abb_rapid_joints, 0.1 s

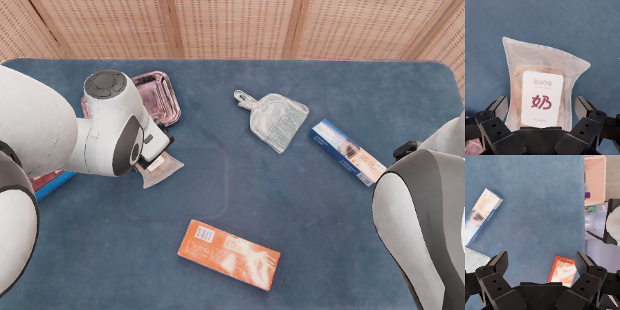R joints 0 -40 1 -154 1 112 45, 324 -244 310, -4 0 -100, -100 -2 4, 85. L joints 0 17 0 -146 0 162 78, 450 252 36, -1 0 -100, -84 54 1, 85. Camera 161 6 852, 37 4 -93, 13 -99 1
T_ROB_R: MoveAbsJ [-0.1,-39.8,1.0,-153.8,0.6,111.7,44.5], vmax, fine, tool0;
T_ROB_R: g_MoveTo 85.0;
T_ROB_L: MoveAbsJ [0.1,16.6,0.0,-145.9,0.2,162.1,78.0], vmax, fine, tool0;
T_ROB_L: g_MoveTo 85.0;

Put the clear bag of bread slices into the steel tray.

T_ROB_L: MoveAbsJ [0.0,18.3,0.1,-145.6,0.4,163.7,77.9], vmax, fine, tool0;
